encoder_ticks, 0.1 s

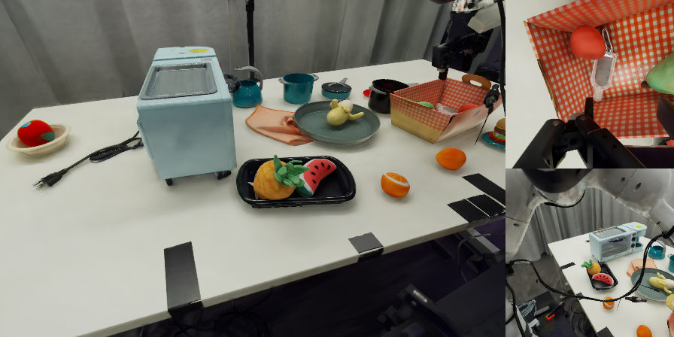R joints -4 36 -33 -97 6 135 -22, 570 -421 149, -4 -28 -96, 22 94 -28, 64. Camera 147 387 388, 73 -30 -62, -41 -91 -3
1997,2459,1673,947,2121,3589,1800,64

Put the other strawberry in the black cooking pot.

2047,2427,1618,854,2082,3642,1886,64
